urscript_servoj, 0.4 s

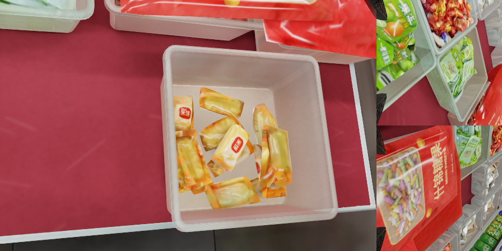R joints -11 -15 -20 -127 30 32 95, 474 -251 307, 57 62 -54, 82 -47 33, 92. L joints 21 22 66 -110 -3 28 -95, 271 541 223, 70 -44 -57, -52 -85 1, 92. Camera 157 198 699, 19 -33 -92, -7 -94 33
servoj([-0.1838, -0.2556, -0.3481, -2.2234, 0.5155, 0.5516, 1.6624]) # right
rq_move(0) # right
servoj([0.3702, 0.3912, 1.1482, -1.9203, -0.0488, 0.4858, -1.6570]) # left
rq_move(0) # left

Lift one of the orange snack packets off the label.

servoj([-0.4249, -0.3753, 0.0730, -2.1953, 0.4736, 0.3177, 1.7088]) # right
